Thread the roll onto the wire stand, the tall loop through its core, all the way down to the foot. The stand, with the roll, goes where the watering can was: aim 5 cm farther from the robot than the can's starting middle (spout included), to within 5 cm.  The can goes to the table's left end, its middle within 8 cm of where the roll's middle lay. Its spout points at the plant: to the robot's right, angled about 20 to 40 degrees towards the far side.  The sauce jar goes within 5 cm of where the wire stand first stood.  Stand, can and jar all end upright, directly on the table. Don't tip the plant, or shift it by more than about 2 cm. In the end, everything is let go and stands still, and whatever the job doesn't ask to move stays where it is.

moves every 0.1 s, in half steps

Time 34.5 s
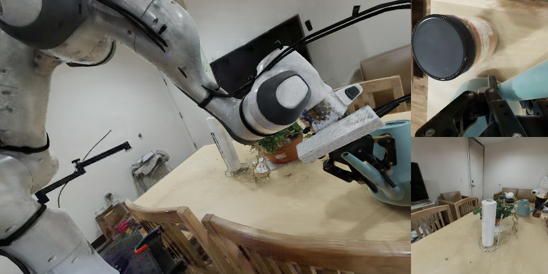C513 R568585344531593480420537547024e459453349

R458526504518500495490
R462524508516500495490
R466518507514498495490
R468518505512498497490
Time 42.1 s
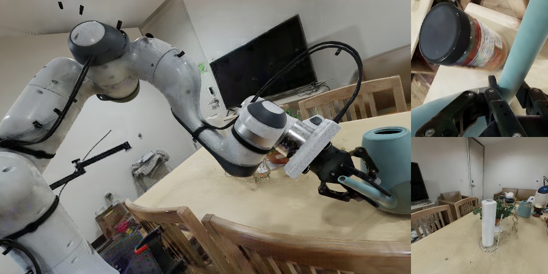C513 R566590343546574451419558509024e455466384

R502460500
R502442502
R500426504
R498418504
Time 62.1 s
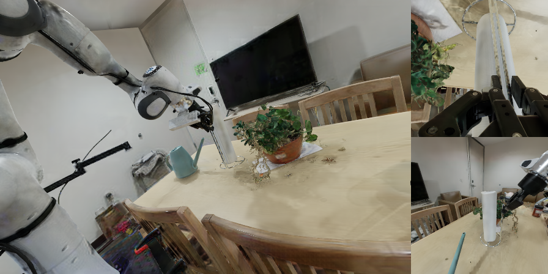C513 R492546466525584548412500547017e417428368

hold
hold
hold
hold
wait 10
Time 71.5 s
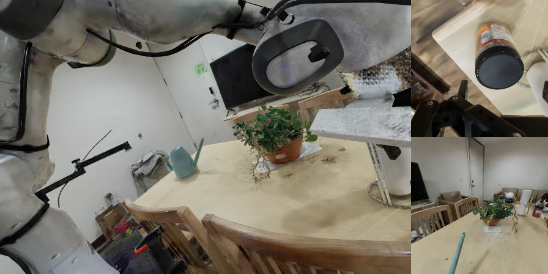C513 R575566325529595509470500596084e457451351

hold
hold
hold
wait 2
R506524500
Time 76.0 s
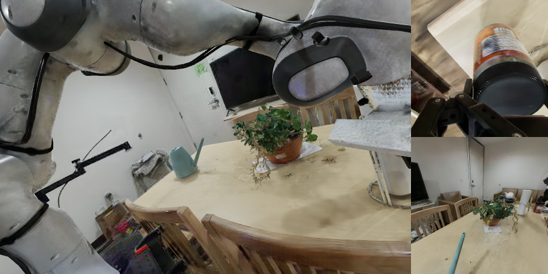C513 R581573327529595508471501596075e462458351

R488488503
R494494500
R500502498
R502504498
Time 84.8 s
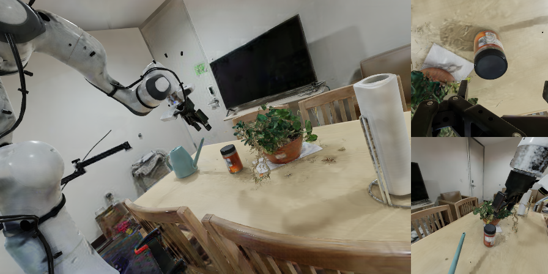C513 R486547470525595517446499584085e409429377

R498492494
R498494496
R498496500
hold
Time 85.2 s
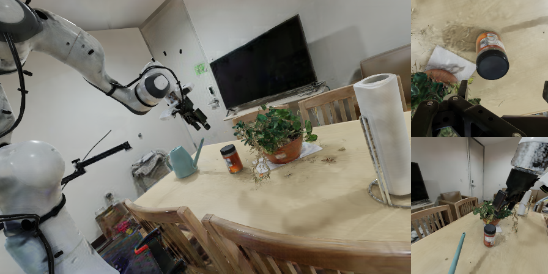C513 R486546469526595515448500585085e408429376

hold
hold
hold
hold
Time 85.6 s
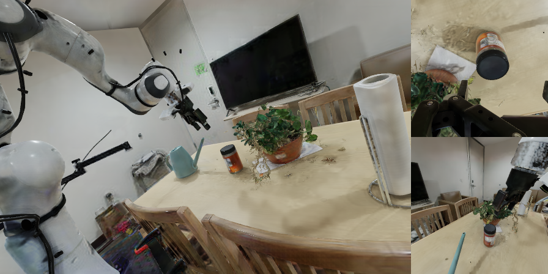C513 R486546469526595515448500586085e408429376

hold
hold
hold
hold
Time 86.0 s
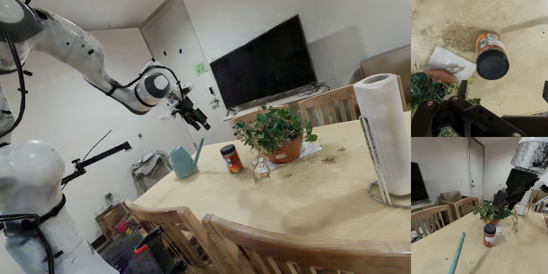C513 R486546469526595515448500586085e408429376

hold
hold
hold
hold
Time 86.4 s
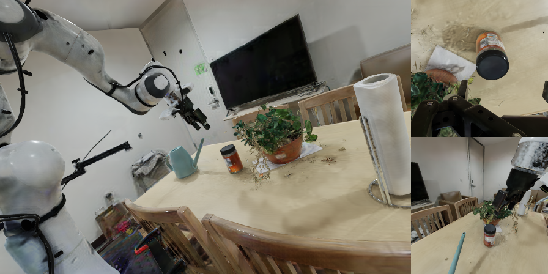C513 R486546469526595515448500586085e408429376

done
